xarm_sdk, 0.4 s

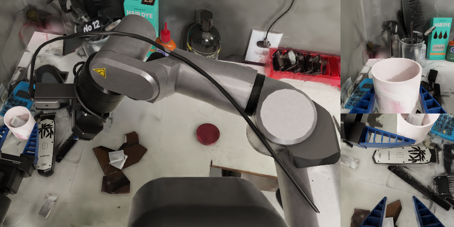R 383 188 120, -1 44 -90, 100 9 3, 35. L 394 310 107, 98 -21 0, -21 -98 0, 53. Camera -1 10 857, 49 -2 -87, -2 -100 1
right.set_servo_cartesian([382.9, 187.7, 119.9, 177.9, -26.2, 96.2])
right.set_gripper_position(297)
left.set_servo_cartesian([393.9, 309.7, 107.0, 129.2, -89.7, 38.4])
left.set_gripper_position(444)

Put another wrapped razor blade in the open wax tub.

right.set_servo_cartesian([373.2, 159.6, 83.6, 178.9, -13.5, 99.1])
right.set_gripper_position(312)
left.set_servo_cartesian([393.9, 309.5, 107.0, 130.5, -89.7, 37.1])
left.set_gripper_position(96)
